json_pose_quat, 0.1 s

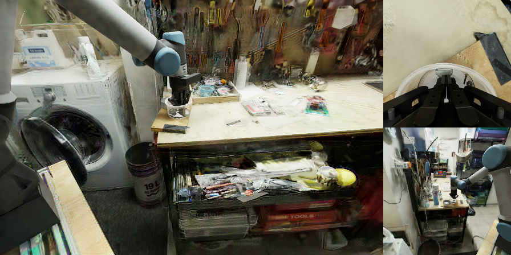R 602 -18 44, 0 -9 -100, -98 -19 1, 1. Camera 163 -582 414, 55 63 -54, 75 -67 -2
{"arm": {"position": [0.602, -0.018, 0.044], "rotation": [0.033, 0.770, -0.636, 0.028], "gripper": 0.001}}

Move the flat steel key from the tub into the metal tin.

{"arm": {"position": [0.603, -0.017, 0.052], "rotation": [0.036, 0.771, -0.636, 0.027], "gripper": 0.000}}
